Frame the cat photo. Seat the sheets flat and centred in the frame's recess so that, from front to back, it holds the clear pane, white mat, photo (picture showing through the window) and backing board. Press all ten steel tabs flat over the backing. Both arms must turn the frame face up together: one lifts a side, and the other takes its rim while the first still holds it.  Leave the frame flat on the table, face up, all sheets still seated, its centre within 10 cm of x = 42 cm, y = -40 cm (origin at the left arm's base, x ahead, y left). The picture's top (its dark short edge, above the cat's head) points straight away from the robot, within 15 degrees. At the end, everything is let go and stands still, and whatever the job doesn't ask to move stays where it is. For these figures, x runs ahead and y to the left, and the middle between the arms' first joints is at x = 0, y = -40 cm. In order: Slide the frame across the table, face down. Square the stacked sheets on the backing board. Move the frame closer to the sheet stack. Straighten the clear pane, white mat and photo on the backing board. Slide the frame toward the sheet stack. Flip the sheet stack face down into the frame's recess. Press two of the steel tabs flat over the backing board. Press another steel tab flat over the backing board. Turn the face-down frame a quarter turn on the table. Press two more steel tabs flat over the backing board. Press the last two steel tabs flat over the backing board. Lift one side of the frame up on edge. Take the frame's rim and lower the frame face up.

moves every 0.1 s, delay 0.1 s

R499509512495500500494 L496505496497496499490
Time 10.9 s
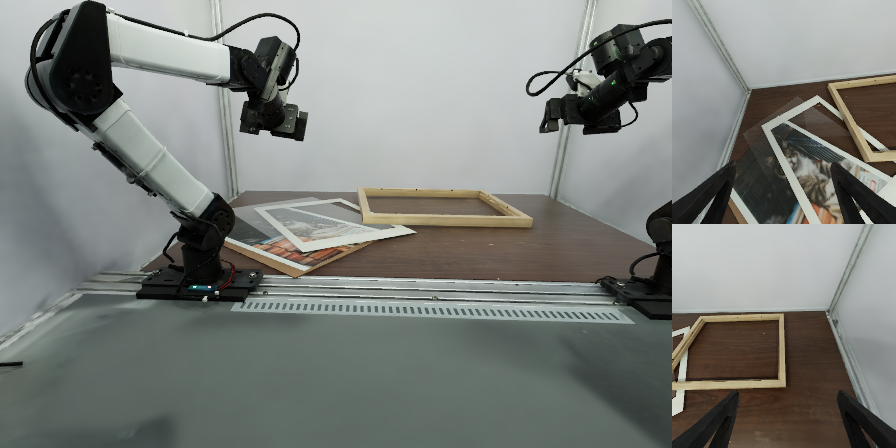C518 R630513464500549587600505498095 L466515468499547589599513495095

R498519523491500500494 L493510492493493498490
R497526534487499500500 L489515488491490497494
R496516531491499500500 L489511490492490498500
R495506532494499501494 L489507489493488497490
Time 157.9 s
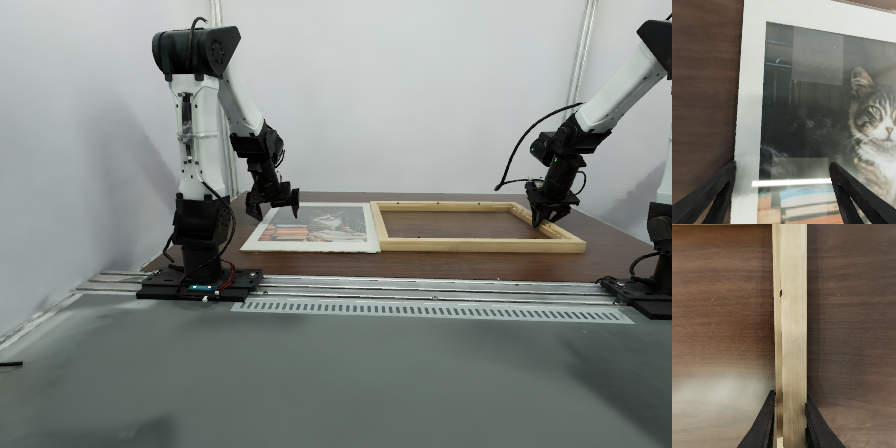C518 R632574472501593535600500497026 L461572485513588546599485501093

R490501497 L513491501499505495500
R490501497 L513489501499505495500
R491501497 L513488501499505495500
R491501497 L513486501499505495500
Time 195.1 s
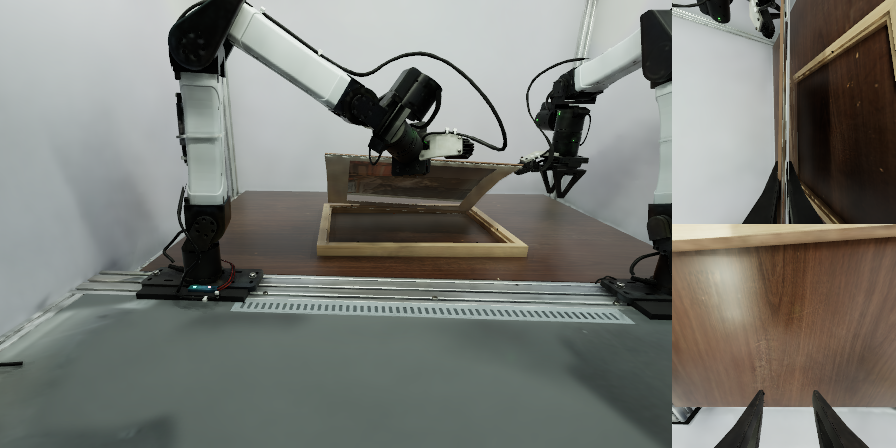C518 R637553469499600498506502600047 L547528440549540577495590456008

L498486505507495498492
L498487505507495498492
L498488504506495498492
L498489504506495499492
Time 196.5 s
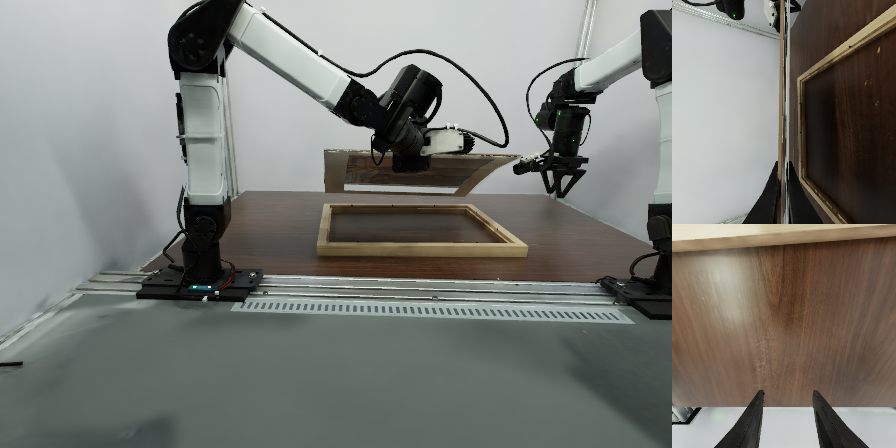C518 R637553469499600498506502600047 L547524441547533582499593463008

L504532487
L501537494
L499536498
L500535499
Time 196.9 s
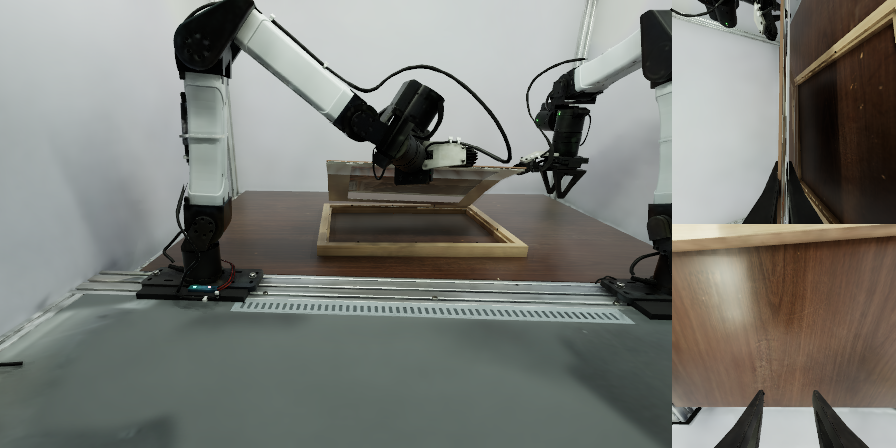C518 R637553469499600498506502600047 L548533438548534581497593463008

L501533499499500497492
L502530500499500497492
L502528500499500496492
L502523502500500496492
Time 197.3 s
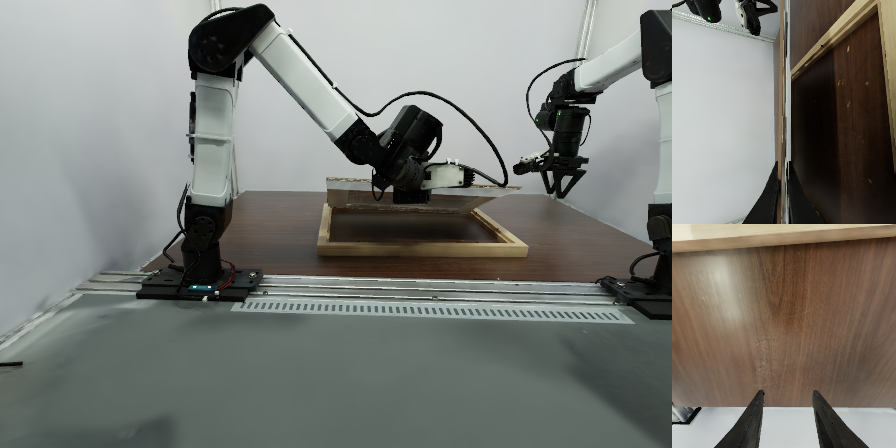C518 R637553469499600498506502600047 L548541438548534581496593463008

L502520503501500496492
L502520502502501496492
L502520502504501497492
L501525498506501497492
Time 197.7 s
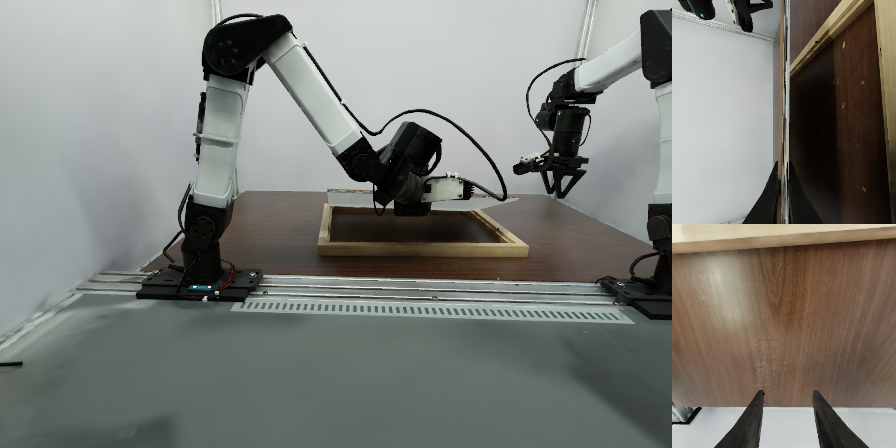C518 R637553469499600498506502600047 L549546439547531583498594466008

L501528496508501497492
L500529494508502496492
L499521494505502497492
L498518495504502497492
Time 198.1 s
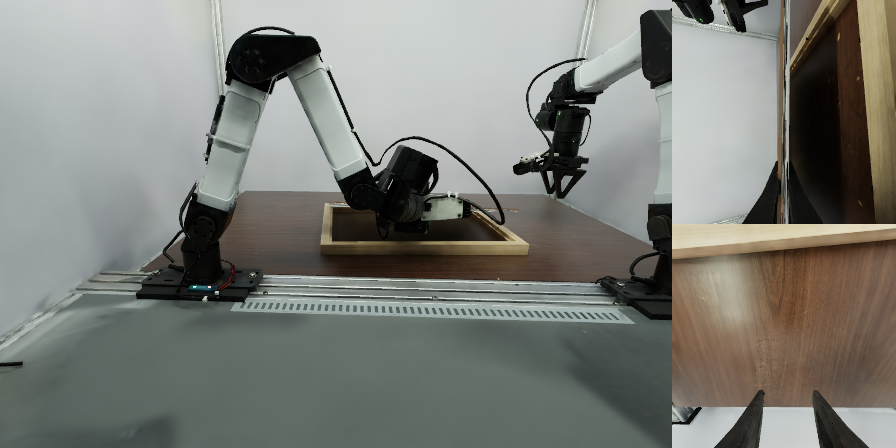C518 R637553469499600498506502600047 L549553439547522585497597476008

L498516495503502497492
L499516495503502497492
L498516494503502497492
L498515495502502497492
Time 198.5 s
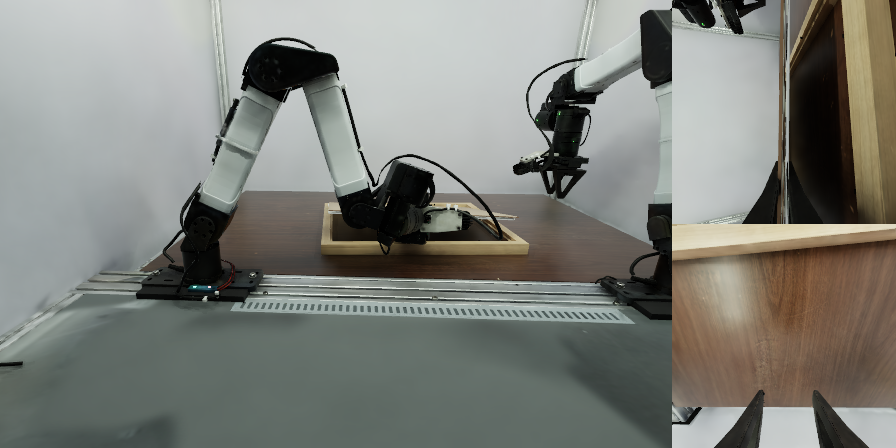C518 R637553469499600498506502600047 L549556438547518586498598481008

L498514494502502497492
L498514494502502497492
L498512495501503497492
L497509495500503497492
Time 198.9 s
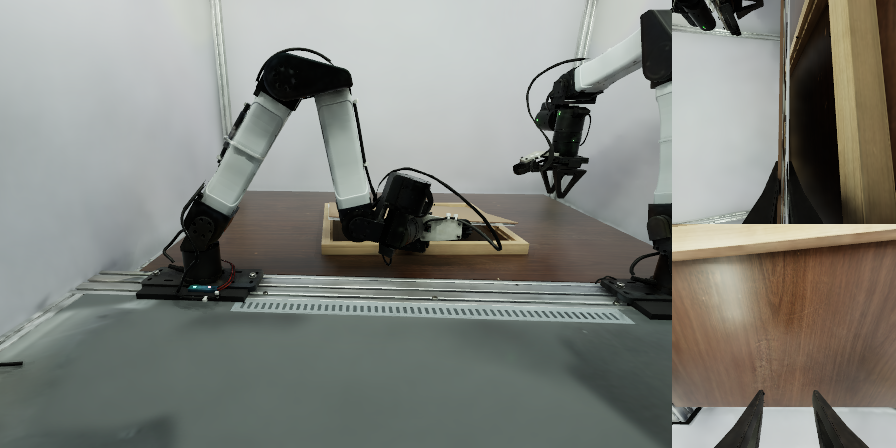C518 R637553469499600498506502600047 L549559438547514587498599485008

L497506496499503497492
L498506496498503497492
L498508496498503499492
L498510495498503500492
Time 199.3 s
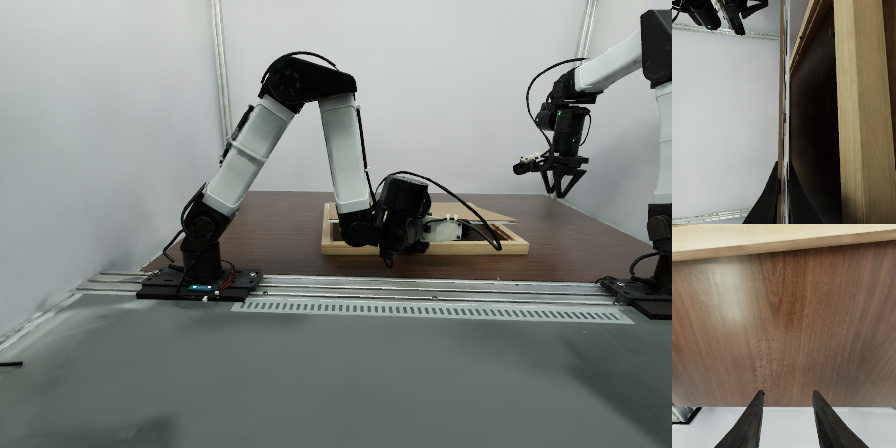C518 R637553469499600498506502600047 L549558438547512588501599486008

L498510495498503500492
L500508496498503500492
L501506497497503499492
L503503498497502498492
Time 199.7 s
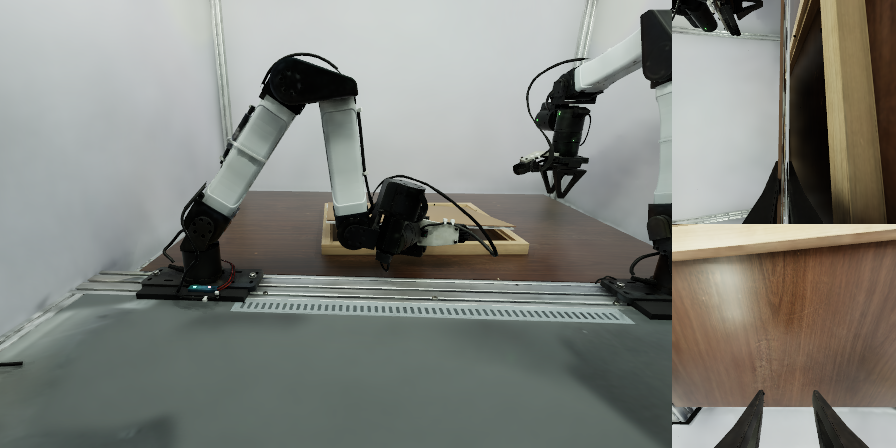C518 R637553469499600498506502600047 L548560437547513587497599486008

L503502498497502497492
L503501498497501497492
L502501499498501497492
L502501499498501497492
L502501499498501497492
L502501499498501497492
L502501499498501498492
L502501499498501498492
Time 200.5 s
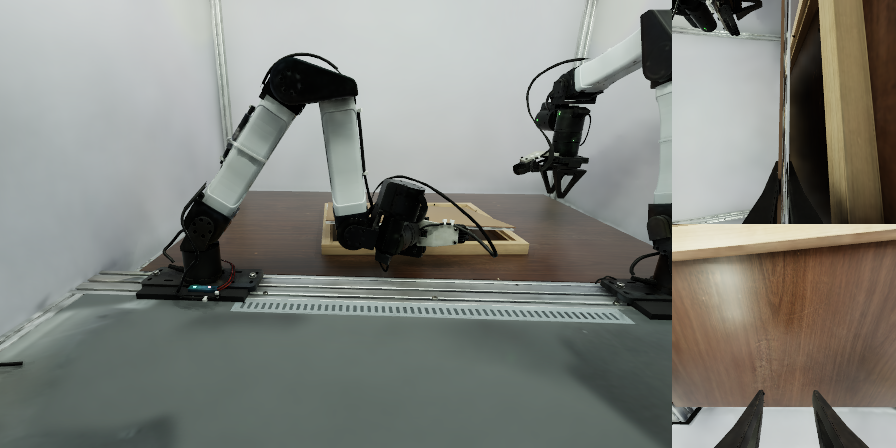C518 R637553469499600498506502600047 L548560437547513587498599486009

L502501499
L502500499
L502500499
L502500499
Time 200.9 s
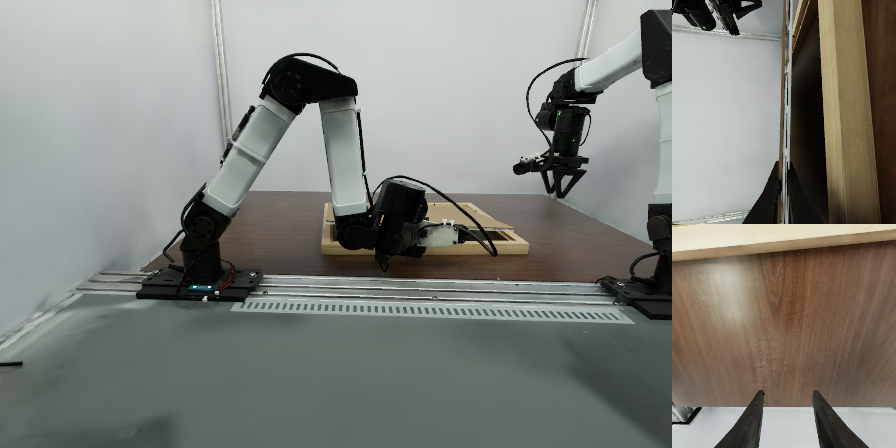C518 R637553469499600498506502600047 L548561437548514587499599485009

L502499499
L502499499
R490501512500499500494 L502499499
R480502523500499500494 L502499499
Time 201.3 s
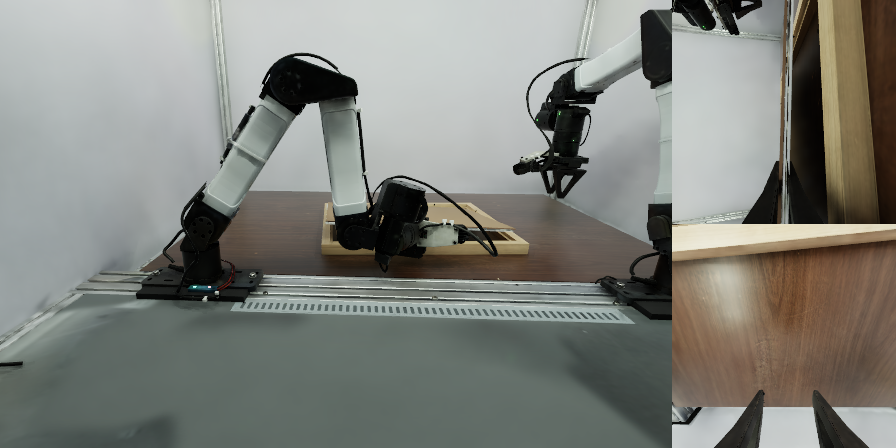C518 R637553469499600498506502600046 L548561437548514587499599485009

R472503532500498500495 L502499499
R469506538499499500493 L502499499
R470509535497500500493 L502499499
R472509531496501499500 L502499499
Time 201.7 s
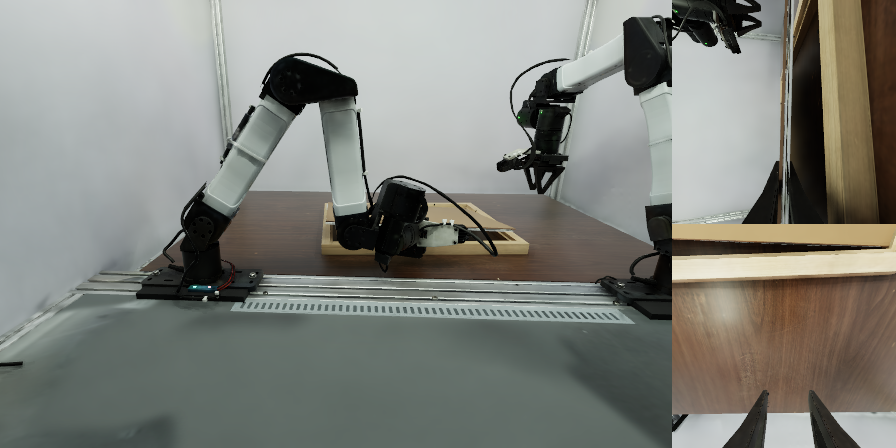C518 R627553479499600501502499600036 L548561437548514587499599485009

R472508531496501499493 L502499499
R471508530496501499494 L502499499
R473508529496501499500 L502499499
R476509525496501499500 L502499499
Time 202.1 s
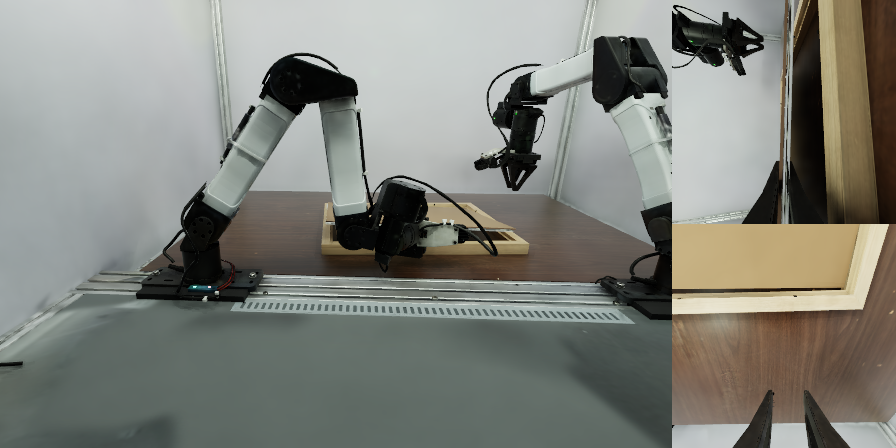C518 R617553491498600503500497600030 L548561437548514587499599484009

R479510521496501499500 L502499499
R480510518496501499493 L502499499
R481510518496501499493 L502499499
R479511520500500501490 L502499500
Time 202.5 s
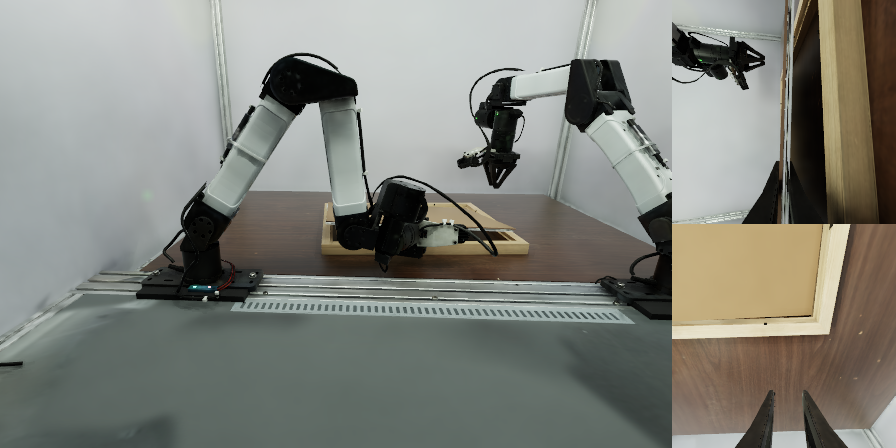C518 R609553500497600504500496600024 L548561437548514587499599484009

R479513518503500502494 L502499499
R482514514504500502500 L502499499
R483510517506501502500 L502499499
R486511518506501502500
